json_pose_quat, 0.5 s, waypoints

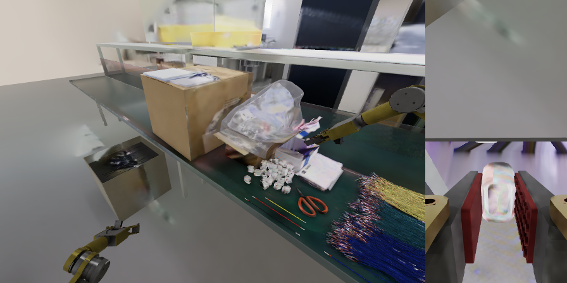R 706 -434 122, 56 37 -74, -61 79 -7, 18. L 569 423 -274, 74 1 -67, 2 -100 1, 83. Base. Camera 52 -2 533, 85 0 -53, 0 -100 -1
{"right": {"position": [0.706, -0.434, 0.122], "rotation": [0.349, -0.316, 0.878, 0.085], "gripper": 0.018}, "left": {"position": [0.569, 0.423, -0.274], "rotation": [0.002, 0.913, 0.012, 0.408], "gripper": 0.083}, "base": [0.000, 0.000, 0.000]}

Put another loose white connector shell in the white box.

{"right": {"position": [0.710, -0.430, 0.107], "rotation": [0.331, -0.321, 0.884, 0.074], "gripper": 0.014}, "left": {"position": [0.568, 0.423, -0.274]}, "base": [0.000, 0.000, -0.001]}
